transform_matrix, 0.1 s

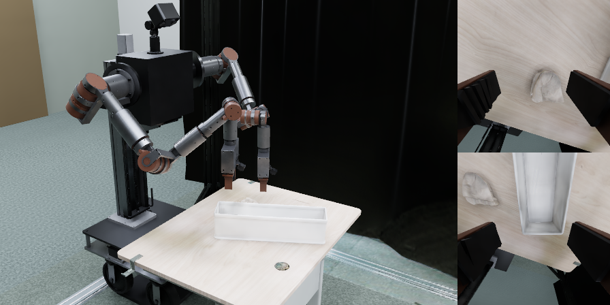R 472 -197 200, 0 0 -100, 44 -90 -1, 72. L 481 35 103, 2 1 -100, 48 -88 0, 72. Camera 1332 -1479 874, -53 78 -34, 83 56 0
right matrix: 0.898 0.441 -0.004 0.472 0.441 -0.898 0.004 -0.197 -0.002 -0.005 -1.000 0.200; gripper: 0.072
left matrix: 0.877 0.480 0.018 0.481 0.479 -0.878 0.010 0.035 0.021 0.000 -1.000 0.103; gripper: 0.072

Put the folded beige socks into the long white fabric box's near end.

right matrix: 0.894 0.448 -0.004 0.472 0.448 -0.894 0.004 -0.159 -0.002 -0.006 -1.000 0.188
left matrix: 0.868 0.494 0.054 0.480 0.495 -0.869 0.001 0.089 0.047 0.025 -0.999 0.122
